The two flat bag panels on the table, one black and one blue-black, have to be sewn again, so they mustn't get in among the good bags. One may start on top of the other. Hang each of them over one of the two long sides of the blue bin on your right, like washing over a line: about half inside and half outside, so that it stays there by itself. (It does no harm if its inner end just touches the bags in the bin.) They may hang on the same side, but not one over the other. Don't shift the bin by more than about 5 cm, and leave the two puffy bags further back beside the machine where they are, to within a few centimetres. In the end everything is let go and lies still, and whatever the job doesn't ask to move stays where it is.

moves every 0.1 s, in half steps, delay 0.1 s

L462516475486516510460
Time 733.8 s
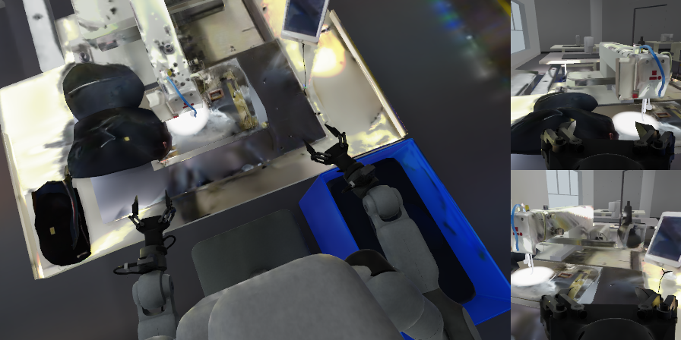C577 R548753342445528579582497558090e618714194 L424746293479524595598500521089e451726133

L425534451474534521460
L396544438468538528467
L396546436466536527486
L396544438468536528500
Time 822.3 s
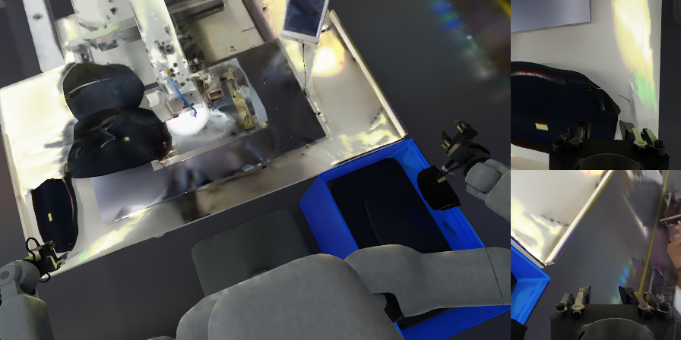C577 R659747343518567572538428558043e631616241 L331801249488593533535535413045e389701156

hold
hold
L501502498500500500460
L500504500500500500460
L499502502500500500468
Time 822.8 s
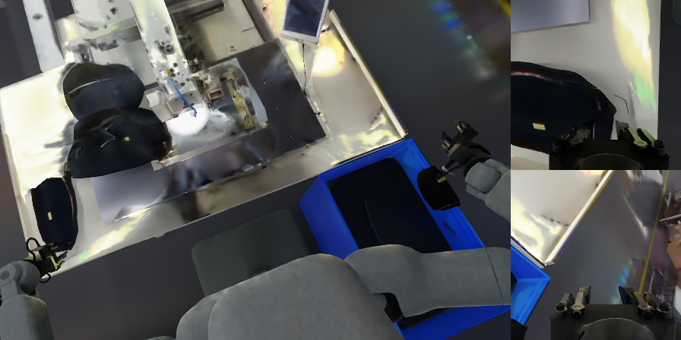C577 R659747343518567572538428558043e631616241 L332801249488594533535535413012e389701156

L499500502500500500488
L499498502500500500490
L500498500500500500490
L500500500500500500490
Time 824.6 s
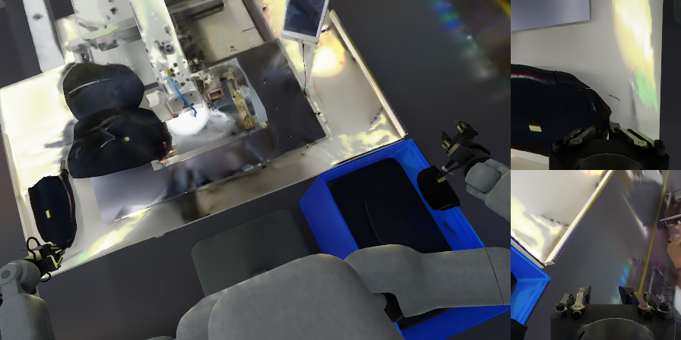C577 R659747343518567572538428558043e631616241 L332799250487592538535540415010e390700154

L490390524531500514491
L492392525533500515491
L493392523534498513491
L493390523532500512491
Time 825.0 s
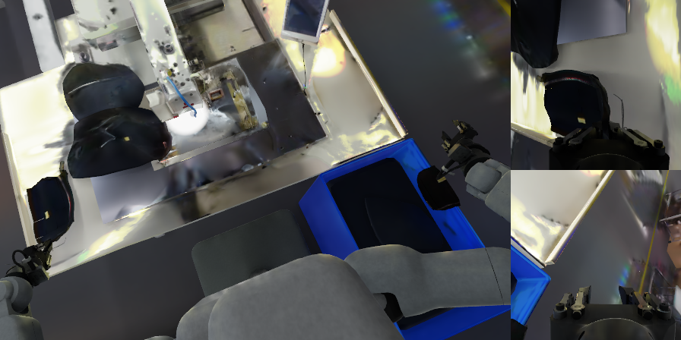C577 R659747343518567572538428558043e631616241 L329777256479579558530562427010e394695143

L492386527530504512491
L491384529530506512491
L489384528530506512491
L490384526528504511491
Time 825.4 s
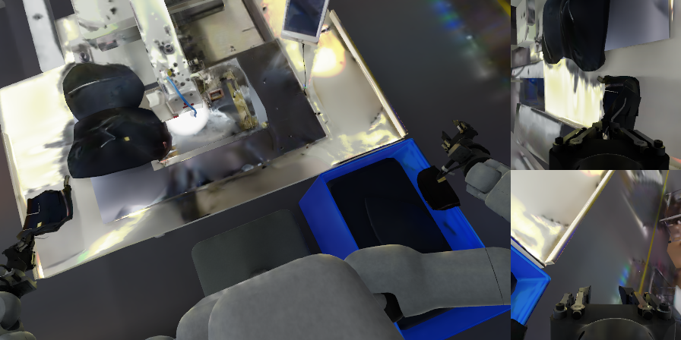C577 R659747343518567572538428558043e631616241 L327754262476563574522578442010e401699137

L504390526528504511491
L519398527530506512491e526514483
L547416523525514508491e527510481
L569428522522522505491
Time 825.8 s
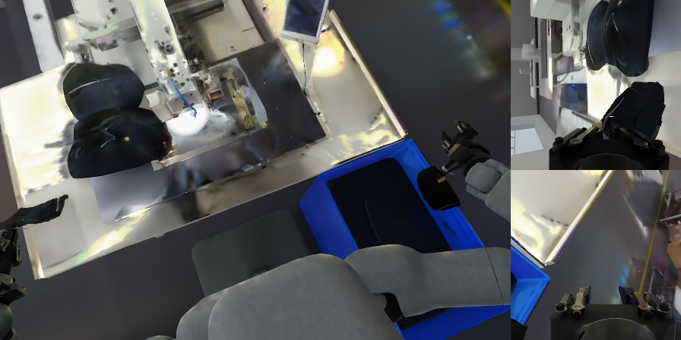C577 R659747343518567572538428558043e631616241 L331734267477545586514589457010e407702134

L594440521520524504491
L607450519520524504491
L619454521520526504491
L619454521520526504491e531498476
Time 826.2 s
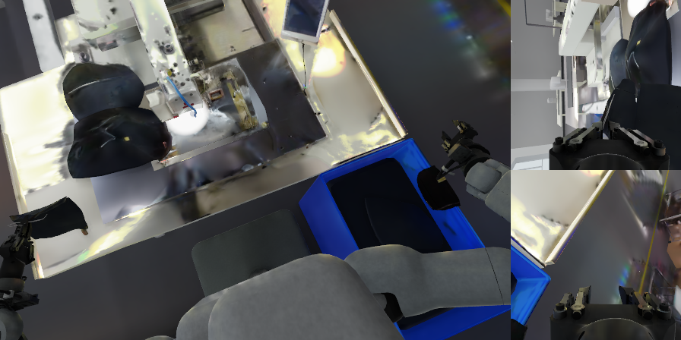C577 R659747343518567572538428558043e631616241 L352724272492532594505595468010e413704130

L571472514512516502491e514490483
L522492503
hold
hold
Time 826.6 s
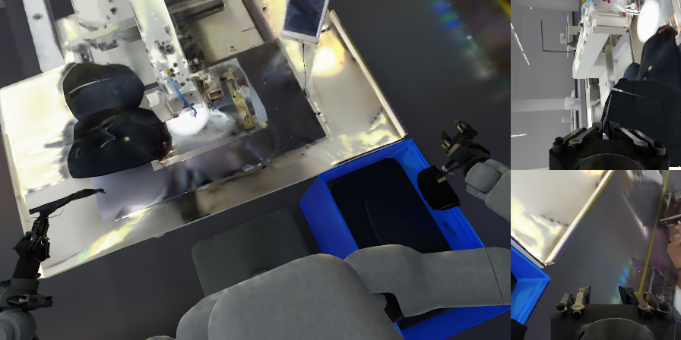C577 R659747343518567572538428558043e631616241 L361720274499527596502596473010e416704128

hold
hold
hold
hold
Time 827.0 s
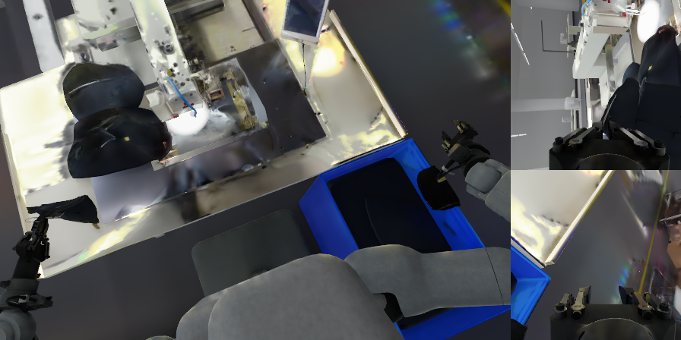C577 R659747343518567572538428558043e631616241 L361720274499527596502596473010e416704128

L554498521502512501491
L608498544504524499491
L636500555504530499491
L634498555504532499491e461474511
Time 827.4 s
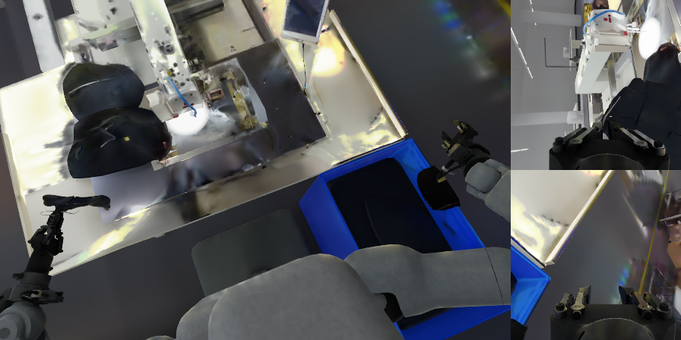C577 R659747343518567572538428558043e631616241 L375720279509525596500597475010e414704129

L634496553504532499491e451466516
L631504550503530499491
L628502553503528499491
L627498555504526499491
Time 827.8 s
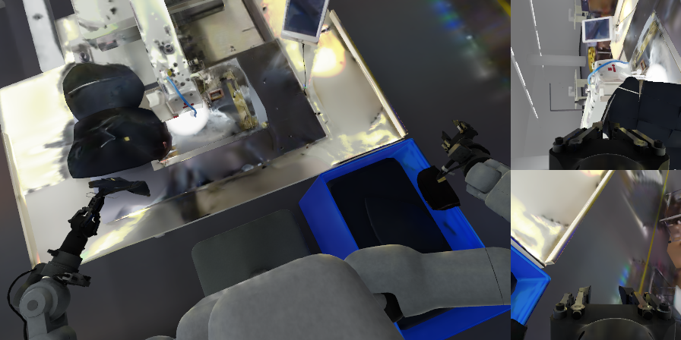C577 R659747343518567572538428558044e631616241 L403720290532522592495598478009e405699134

L628498553504528499491
L628500553504528499491e420460575
L625500548504528499491e425468583
L628504538504528499491
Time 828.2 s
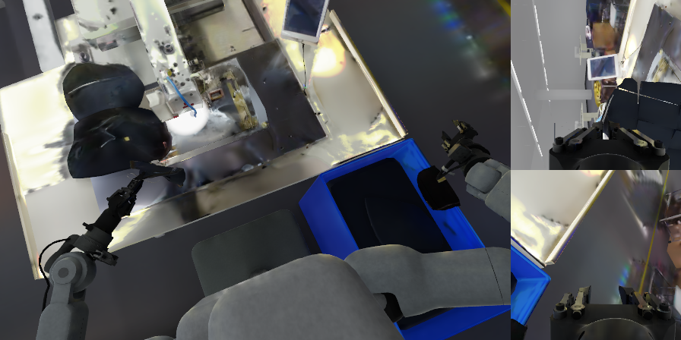C577 R659747343518567572538428558044e631616241 L434719301553518583492598484009e392697148

L628500532504524499491
L631496524503520497491
L637492512505520497491
L639494504505520497491
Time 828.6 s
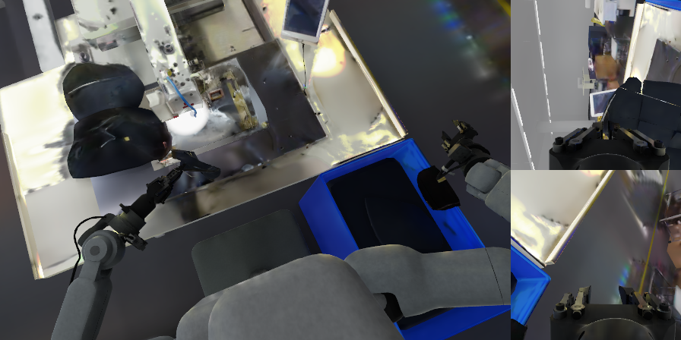C577 R659747343518567572538428558044e631616241 L462720306566515573491599488009e391709162

L638494502504520495491
L639494500504520495491
L639496500503518497491
L639496498503518497491
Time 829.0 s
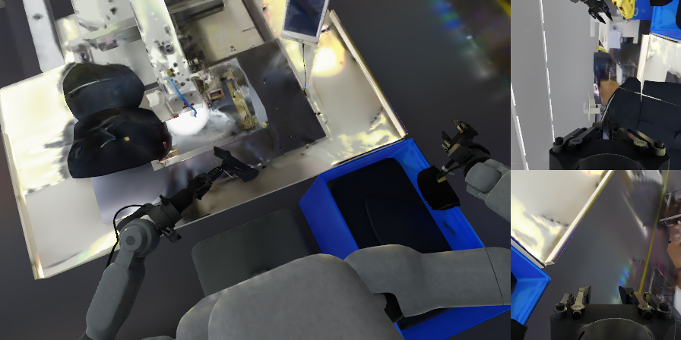C577 R659747343518567572538428558044e631616241 L491720305577512563492599491009e400724175

L637496499503518497491
L635498498503520497491
L631502497501520496491
L630506493501520498491
